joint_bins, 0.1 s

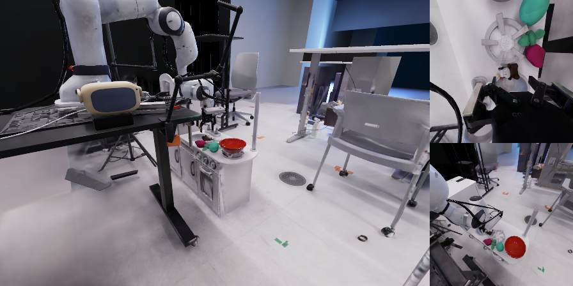R joints 5 77 4 -85 -16 161 -69, 590 108 72, -1 -2 -100, -100 -1 1, 87. Camera -37 -971 526, 49 77 -40, 84 -54 0

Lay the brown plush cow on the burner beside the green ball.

127 132 129 132 128 128 126 253
